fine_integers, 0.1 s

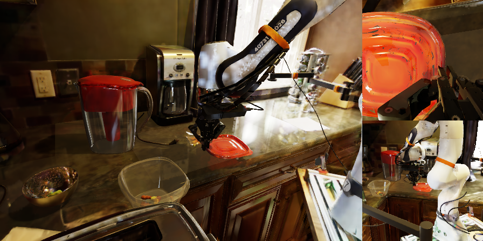R 467 -40 51, -1 -1 -100, 78 63 -1, 9. Camera 345 594 409, 30 -88 -38, -94 -34 4
46729,-3959,5100,-13585,-28307,175,933

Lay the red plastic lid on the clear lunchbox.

48681,-1584,9161,-13339,-28427,26,15
